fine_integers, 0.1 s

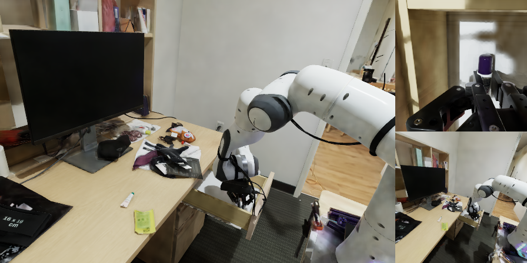R 414 -313 -191, -22 -3 -97, 97 11 -22, 17. Camera 183 597 597, 45 -79 -42, -83 -54 12
41434,-31315,-19135,-19904,-22206,2553,1671

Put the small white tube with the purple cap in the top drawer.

42037,-31594,-18946,-20031,-22295,2347,13
